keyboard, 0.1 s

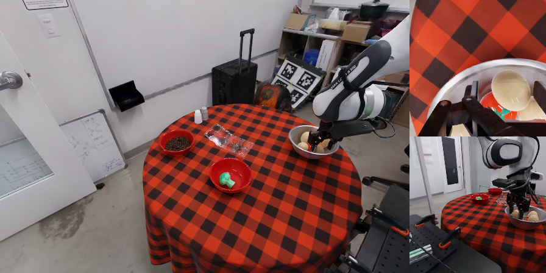R 459 585 614, 4 100 0, -99 3 -12, 64. Camera 651, -2 63 78, 100 4 0

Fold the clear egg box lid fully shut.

> a1 x1
